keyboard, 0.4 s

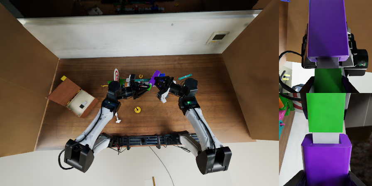R 90 583 292, -87 7 49, 0 -99 15, 38. L 39 576 244, 97 5 25, 1 -99 14, 24. Camera 909, -1 94 35, 100 1 0

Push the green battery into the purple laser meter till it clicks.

R> f1 s1 x13 L> d5 f1 w8 x12
